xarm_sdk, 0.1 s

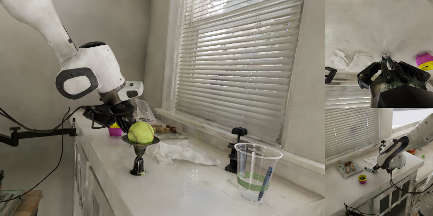R 454 136 21, 46 24 -86, -47 88 0, 17. Camera 317 -591 241, 29 95 -13, 96 -28 9
arm.set_servo_cartesian([453.6, 136.3, 20.7, -179.9, 31.0, -152.1])
arm.set_gripper_position(166)

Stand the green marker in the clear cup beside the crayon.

arm.set_servo_cartesian([452.2, 136.1, 21.8, -179.9, 31.0, -152.0])
arm.set_gripper_position(0)
